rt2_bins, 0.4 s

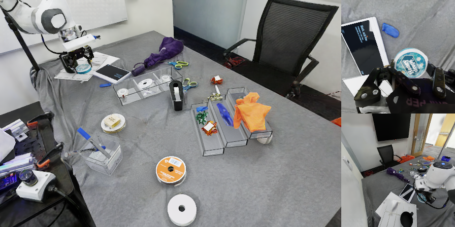R 426 282 97, 3 0 -100, -100 -9 -3, 75. Camera 284 -741 613, 39 62 -68, 82 -58 -5

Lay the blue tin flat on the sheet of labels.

0 149 159 136 128 127 128 153
